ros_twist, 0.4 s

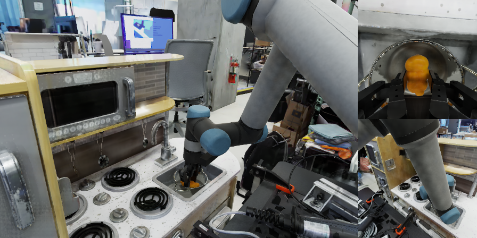R 612 -163 -26, 5 0 -100, -9 100 0, 35. Camera 186 389 499, 62 -69 -36, -73 -68 4

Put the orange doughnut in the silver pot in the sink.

twist: {linear: {x: -0.003, y: 0.006, z: 0.146}, angular: {x: -0.01, y: -0.02, z: -0.03}}
gripper: {position: 0.046}
